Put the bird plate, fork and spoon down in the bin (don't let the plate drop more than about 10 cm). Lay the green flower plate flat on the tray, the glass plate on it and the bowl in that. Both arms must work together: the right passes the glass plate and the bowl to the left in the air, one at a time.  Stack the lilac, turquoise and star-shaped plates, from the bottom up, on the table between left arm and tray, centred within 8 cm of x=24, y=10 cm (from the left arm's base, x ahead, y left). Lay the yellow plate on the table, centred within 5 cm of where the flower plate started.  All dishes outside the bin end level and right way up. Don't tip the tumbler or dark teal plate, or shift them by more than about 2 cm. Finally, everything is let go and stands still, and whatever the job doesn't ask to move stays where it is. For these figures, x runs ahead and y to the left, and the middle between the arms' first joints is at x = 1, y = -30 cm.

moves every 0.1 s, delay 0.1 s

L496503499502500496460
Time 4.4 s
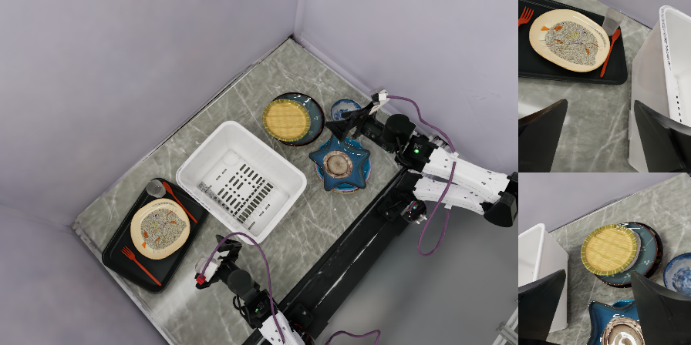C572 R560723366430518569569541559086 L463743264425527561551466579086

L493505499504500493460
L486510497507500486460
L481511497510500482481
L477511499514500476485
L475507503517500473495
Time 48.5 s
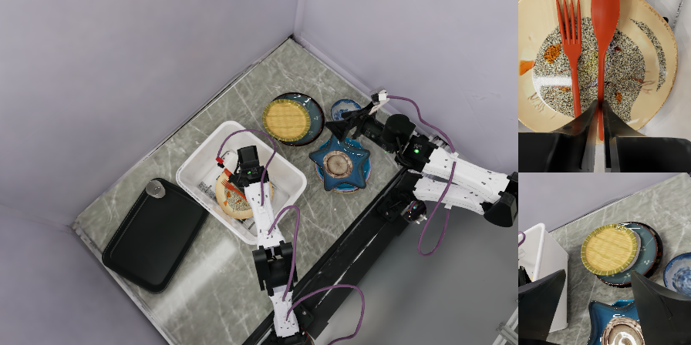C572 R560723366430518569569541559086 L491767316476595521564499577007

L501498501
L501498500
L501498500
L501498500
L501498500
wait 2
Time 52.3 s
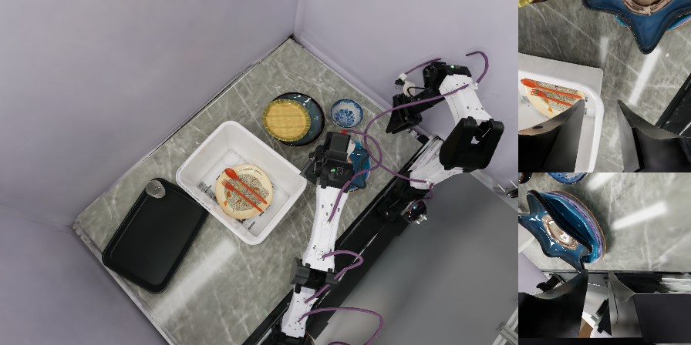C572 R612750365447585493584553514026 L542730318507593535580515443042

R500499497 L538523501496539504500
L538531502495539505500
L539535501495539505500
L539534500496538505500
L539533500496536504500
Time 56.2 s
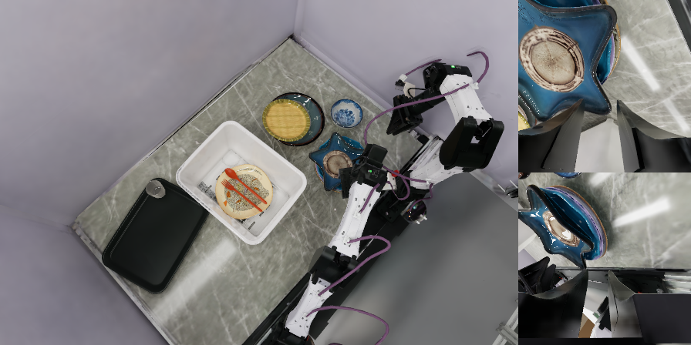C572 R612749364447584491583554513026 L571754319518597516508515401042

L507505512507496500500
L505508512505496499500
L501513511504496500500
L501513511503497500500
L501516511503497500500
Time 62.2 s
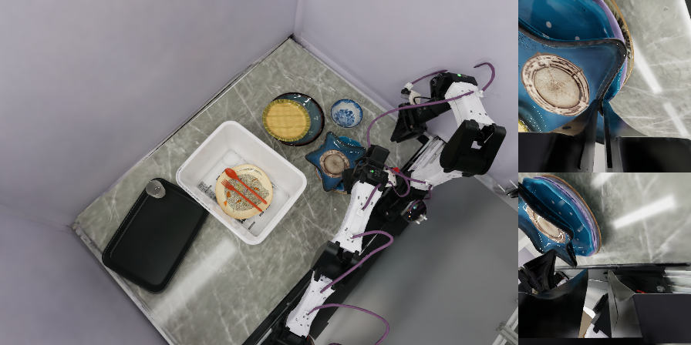C572 R617754357445583492583556507026 L573760322516597520512518402008

R471531469503493498500 L481399479511497496493
R465527480503495498500 L473389475513496496493
R469520492503499498500 L464395467512494497493
R473516496 L458409460510492498493
R482511499500503500500 L451429455507491500493
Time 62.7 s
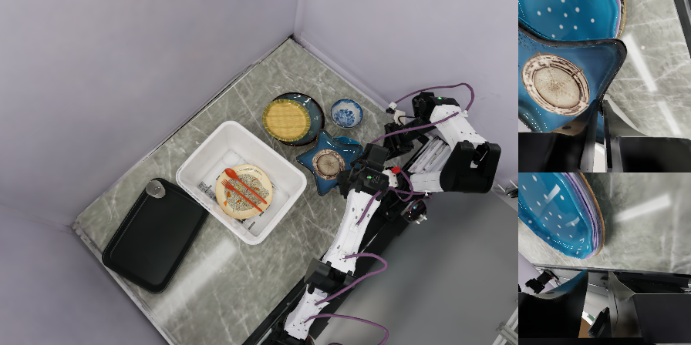C572 R608762345447584489583554516026 L562734313516596525519522404008

R489507499500503500500 L446446452505490501493
R495506499 L443461452504489501493
R496505497 L441468455505488501493
R497505495 L439474458506487501493
R497505494 L439478461507487501493
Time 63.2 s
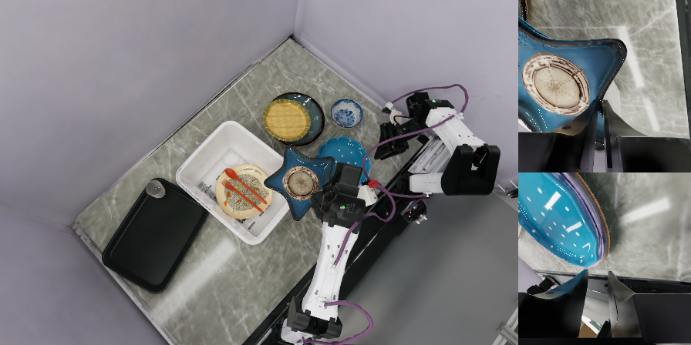C572 R605764347448585492584553514026 L538718293512596526534521409008

R497504495 L438484463507487501493
R498502497 L438490465506488501493
L438494468506490501493
L439496470506491501493
L439498472506493501493
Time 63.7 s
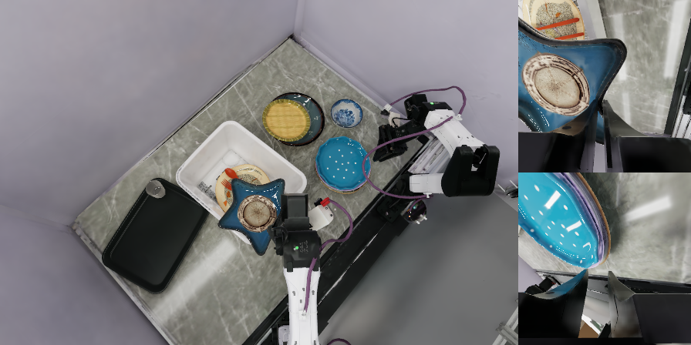C572 R604765345447585491583553514026 L510716273504596529558521421008

L440500473506494501493
L439504475505495502493
L439509477505496502493
L439516481505497502493
L438522485506498503493
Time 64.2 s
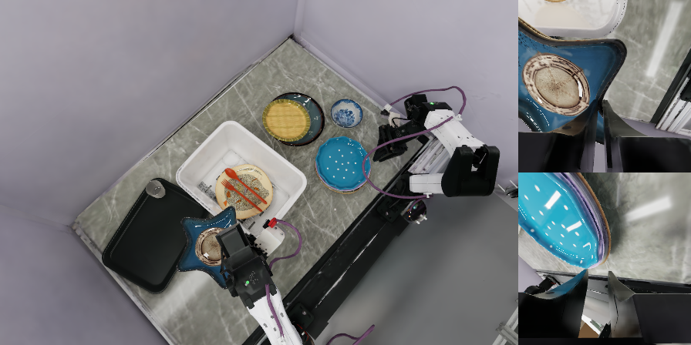C572 R604765345447585491583553514026 L483720254499596527576518437008

L441527493506500504493
L443530499506501505493
L450529508506502505493
L454529513506503505493
L462523516506504505493
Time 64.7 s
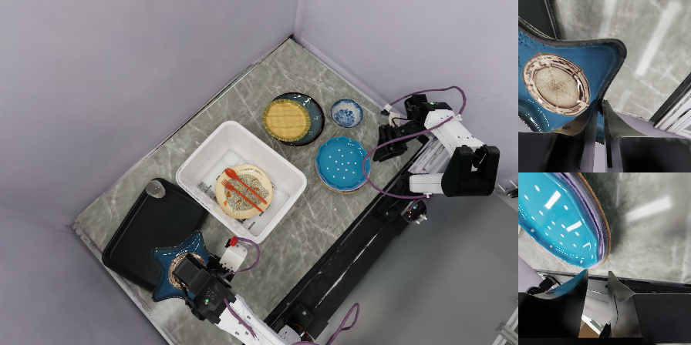C572 R604765345447585491583553514026 L465733242497597524584516448008

L467517518506504505493
L476508520506505506493
L483502521506506505493
L488499520506506504493
L490497519505506504493
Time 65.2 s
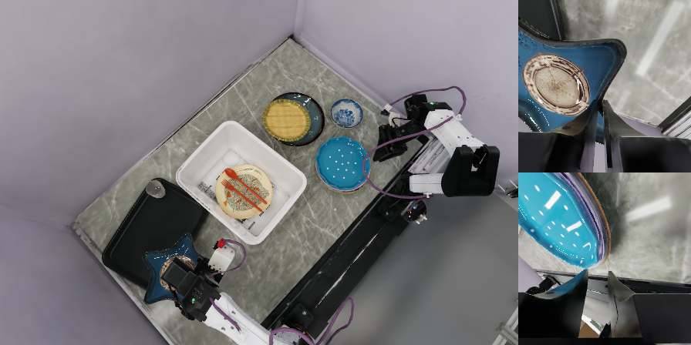C572 R604765345447585491583553514026 L458740241495597525585517450008

L491498519505506503493
L491498518505506503493
L492498517504506503493
L494496514504504503493
L497494510503503503493
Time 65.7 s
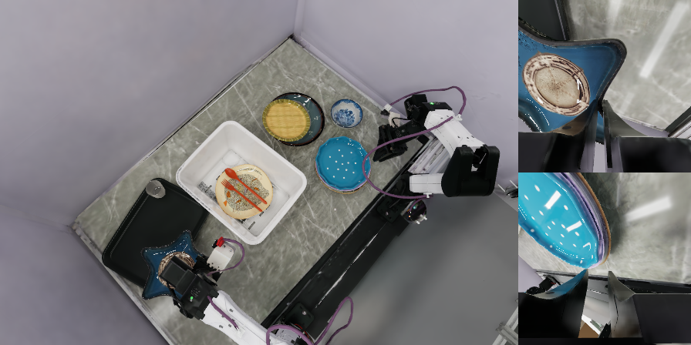C572 R604765345447585491583553514026 L456741244495596527583519448008

L498494506502501502493
L498494503
L498495501
L500497500
hold
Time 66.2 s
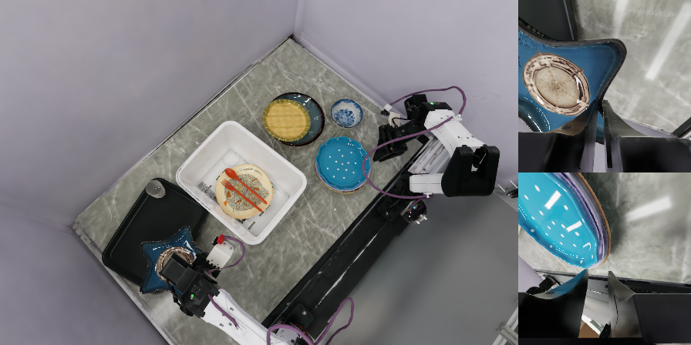C572 R604765345447585491583553514026 L455739246493595530582522447008

L502501498
L501501498
L501501497
L501501497
L501501498
L501501498
L501501498
L501501498
L501501498
L501501498
L501501498
L501501498
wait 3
R497506499
R495513497
R492516497
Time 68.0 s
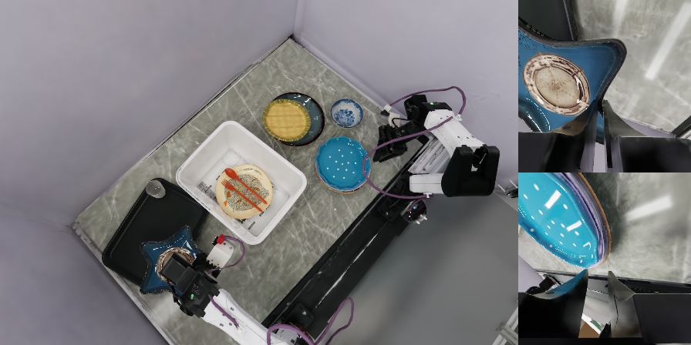C572 R604765344447584490583554513026 L455739246493595529582522447008

R490516501
R489513507504501501500
R489511508505502501500
R492507509504502501500
R494504509504502501500
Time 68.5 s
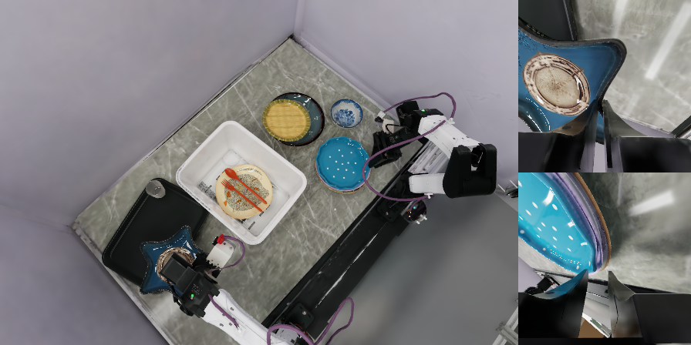C572 R601771341448584488583553513026 L455739246493595529582522447008

R496501510504501501500
R497500509504501501500
R497500507503500501500
R497500506503500501500
R497500506
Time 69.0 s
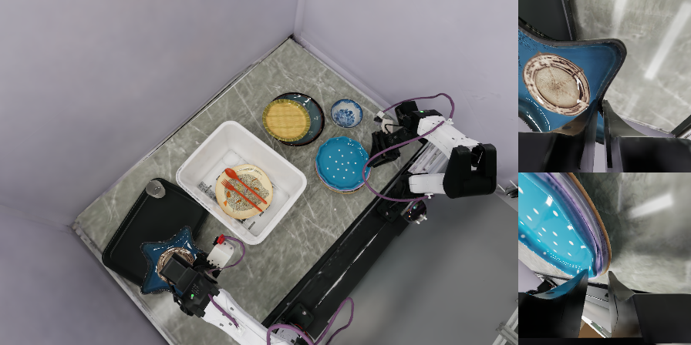C572 R600771342448585490584553513026 L455740246494596529582522447008

R498500504
R499500503
hold
hold
hold
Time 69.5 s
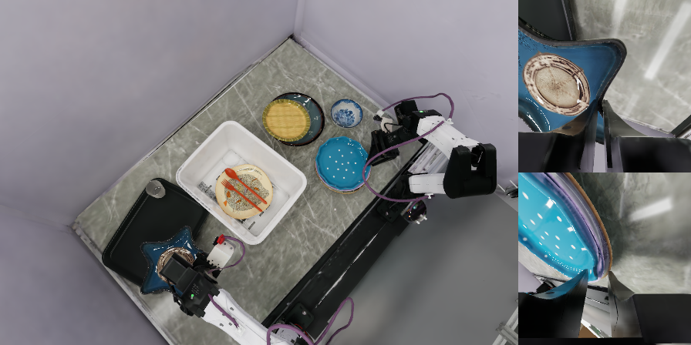C572 R600772344447584492583554514026 L455740246494596529582522447008

R498503499
R495506499
R493508498
R493509498
R494509499
R495509500
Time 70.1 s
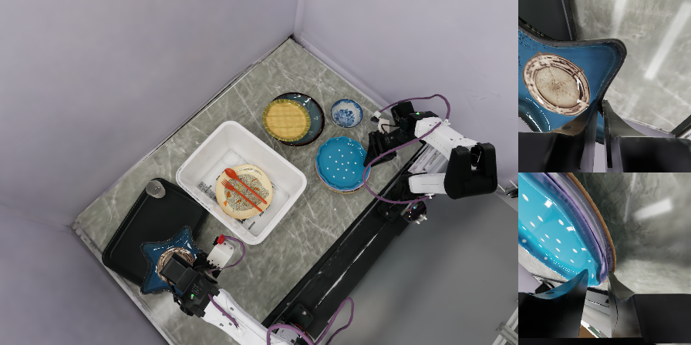C572 R598773343447584491583554515026 L455740246494596529582522447008

R497508500
R499506499
R501506499
R501505499
R501505499
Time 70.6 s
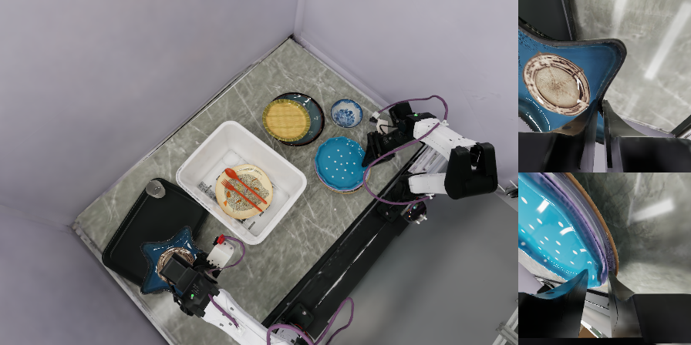C572 R597774343446584492583554514026 L455740246494596529582522447008

R501505499
R501505499
R502505499
R503504499
R503504499
R504503499
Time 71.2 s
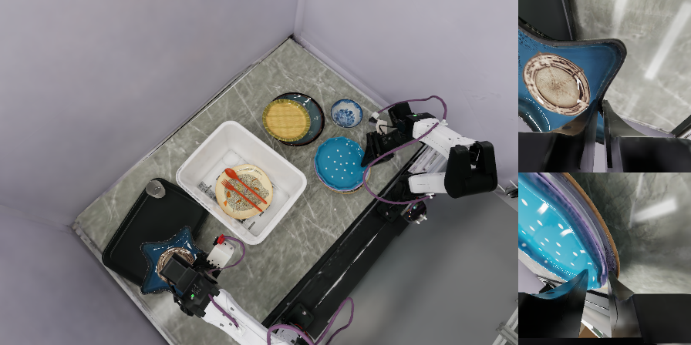C572 R596774343445583491582555513026 L455740246494595529582522447008

R504503499
R504503499500500498474
R504503499500500498474
R502501499500500499483
R502500499500499499489
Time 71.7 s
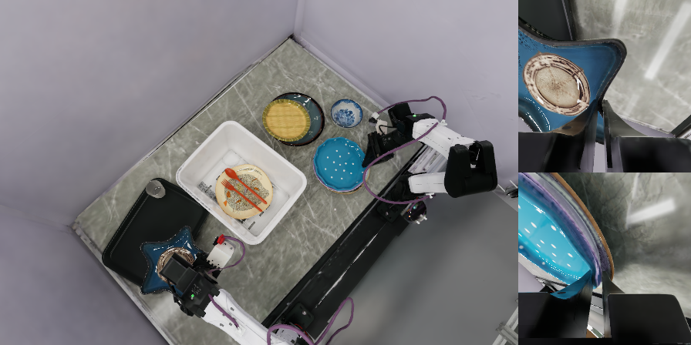C572 R596775343446584492583555513012 L455740246494595529582522447008

R502500500500499499489
R502500499500499499489
R502500499
R502500499
R502500500
R502500500
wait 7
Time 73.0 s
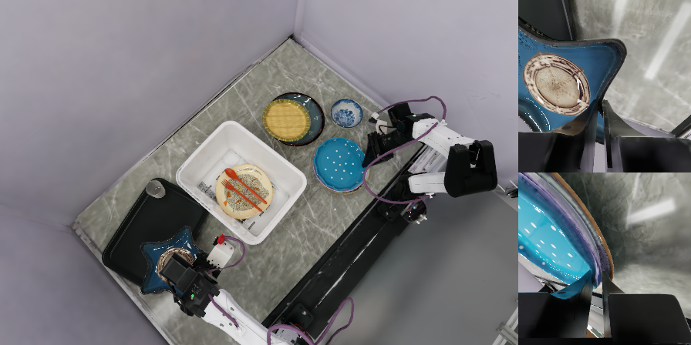C572 R596775343446584492583555514012 L455740246494595529582522447008

R501493499500500501490
R501486499499500503490
R500478500499500506490
R498471501499501509490
R494465501499502512490
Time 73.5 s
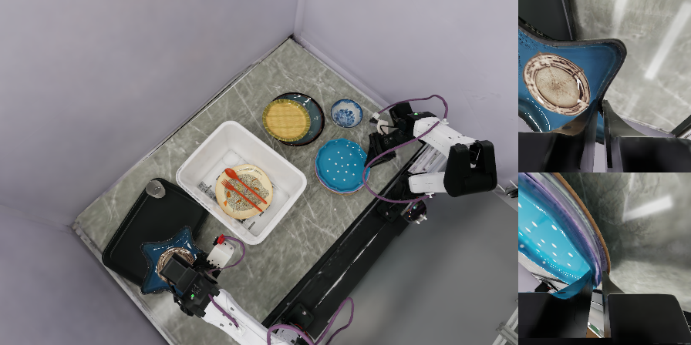C572 R598774342448585489583553515012 L455740246494595529582522447008

R489459501499503516490
R480450488499506518490
R471442475499509521490
R463447454500508519490
R458455437497507516490
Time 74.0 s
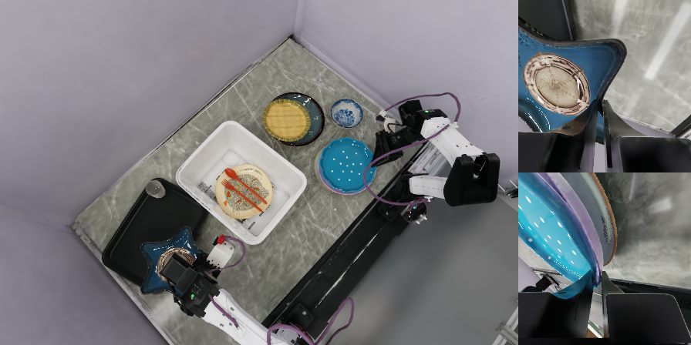C572 R600765340446584493582554518011 L455740246494595529582522447008

R457472422492505513490
R461485414486505510490
R466492416484507506490
R466492426486510505490
R460489429488513506490
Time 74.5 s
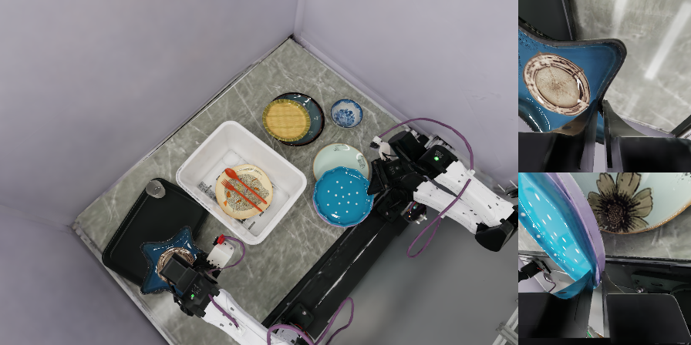C572 R592760313445583491577555533011 L455740246494595529582522447008

R456490420488514506490
R447486412490514510490
R435479406491516515490
R424476401490518516490
R419473396487519517490
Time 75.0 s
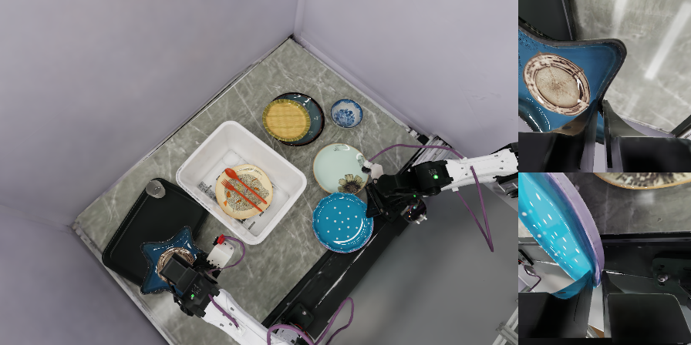C572 R590765293457589489579544542012 L455740246494595529582522447008

R411467400484522518490
R407461411479523519490
R406462430478522518490
R407465437480518517490
R405473444480516517490
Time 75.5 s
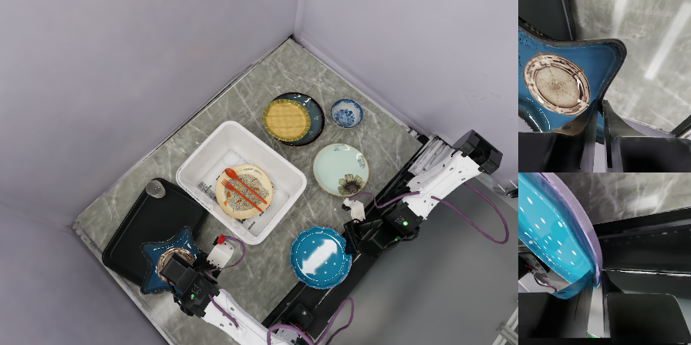C572 R569767265455589495582543538011 L455740246494595529582522447008

R404480451480515516490
R402484459481515517490
R403487464481515517490
R405487462482514517490
R406487461483513516490
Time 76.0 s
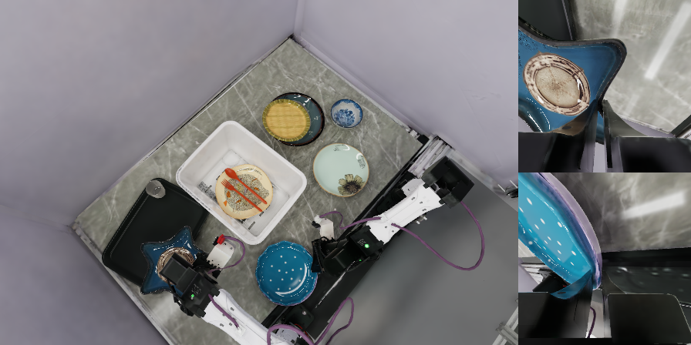C572 R542772252449586494582550527012 L455740246494595529582522447008

R409482456484511516490
R411479452486510516490
R416473448487509515490
R419469446489509514490
R425465447491507511490
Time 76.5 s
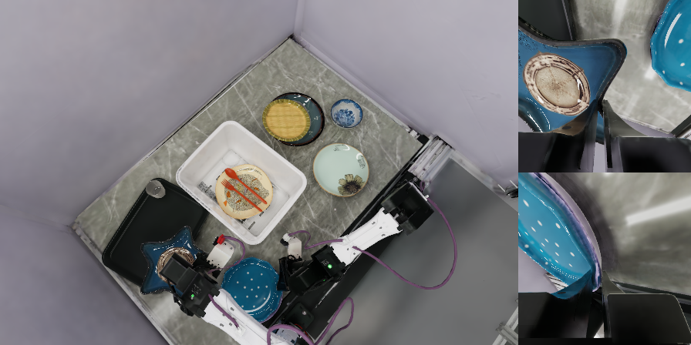C572 R513777236442581493579558520012 L455740246494595529582522447008

R430462449492506509490
R441459470493504505490
R449456490494503503490
R467468502494503502490
R477480505493503503490
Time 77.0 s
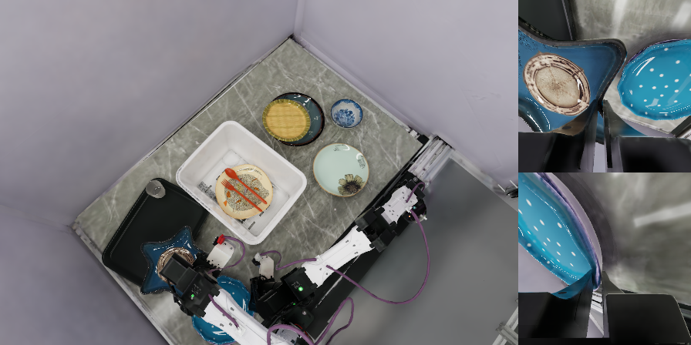C572 R492774224441581494578559521011 L455740246493595529582522447008

R482491504492504504490
R484496499491504505490
R485495497491504506490
R486494497491504505490
R486490497491504505490
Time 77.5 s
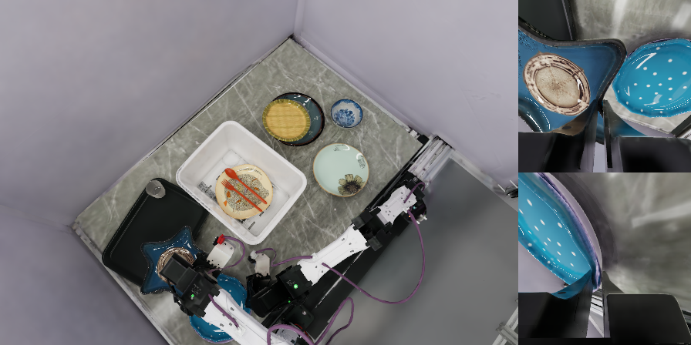C572 R491776226442581494579558521012 L455740246493595529582522447008

R486487497491504505490
R486487497491504505490
R486487497491504505490
R486486497492504505490
R488486497493504505490
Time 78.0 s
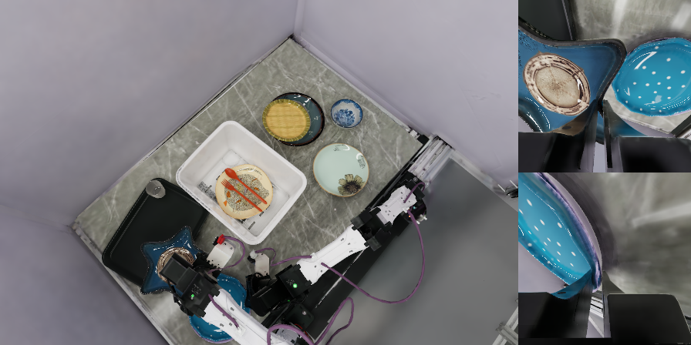C572 R490776226442581493579558521012 L455740246493595529582522447008

R490486496493504504490
R491487496494503504490
R493488495496502504490
R494488496497501504490
R496490496498500503490
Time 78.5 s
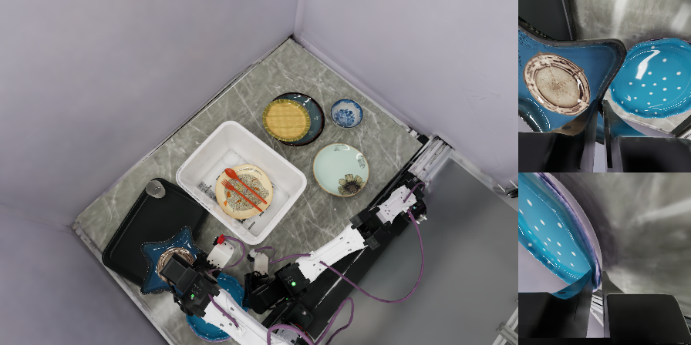C572 R488776226441580492579560515011 L455740246493595529582522447008

R497491497
R498492497
R498492497
R498492498
R499493498
R499493498
R499493498
R499494498
R499494498
R499494498
R499494498
R499494498
R498496499500500501534
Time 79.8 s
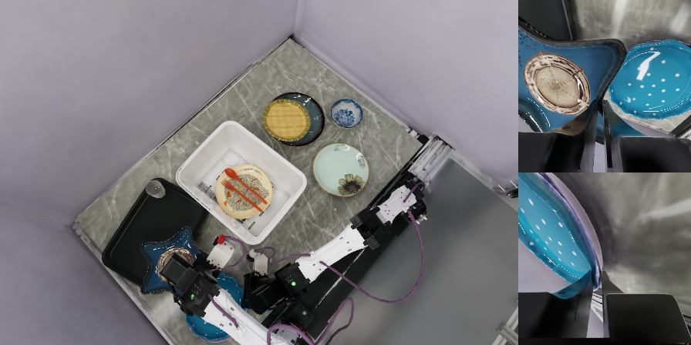C572 R488775225440579491578561514011 L455740246493595529582522447008

R497497500500500500534
R498499500500500499530
R503508504502500496500
R510506506504500495500
R518503510505500492500
